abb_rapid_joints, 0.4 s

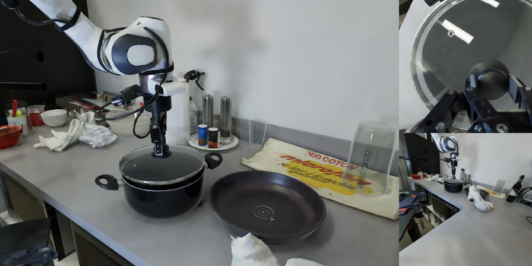R joints 17 8 4 -127 -2 135 48, 511 196 176, 0 0 -100, 43 90 0, 46. Camera 329 -525 499, 36 86 -35, 92 -39 0
MoveAbsJ [16.5,7.8,4.4,-126.7,-2.4,135.0,47.9], vmax, fine, tool0;
g_MoveTo 45.9;

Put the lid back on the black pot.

MoveAbsJ [16.4,8.3,4.4,-125.9,-2.4,134.7,47.6], vmax, fine, tool0;
g_MoveTo 5.3;
